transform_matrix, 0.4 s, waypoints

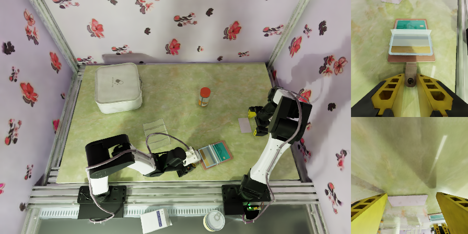R 333 -403 15, -4 25 -97, -100 -7 2, 92. L 140 -84 13, 27 -71 -66, -93 -36 0, 20. Camera -170 0 972, 50 -1 -87, -1 -100 0
right matrix: 0.057 -0.998 -0.039 0.333 -0.966 -0.065 0.249 -0.403 -0.251 0.023 -0.968 0.015; gripper: 0.092
left matrix: 0.235 -0.934 0.269 0.140 -0.612 -0.357 -0.706 -0.084 0.755 0.001 -0.655 0.013; gripper: 0.020

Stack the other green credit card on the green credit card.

right matrix: 0.249 -0.967 -0.060 0.238 -0.944 -0.256 0.209 -0.279 -0.218 0.004 -0.976 0.054; gripper: 0.093
left matrix: 0.233 -0.934 0.270 0.141 -0.612 -0.357 -0.706 -0.084 0.756 -0.001 -0.655 0.012; gripper: 0.015
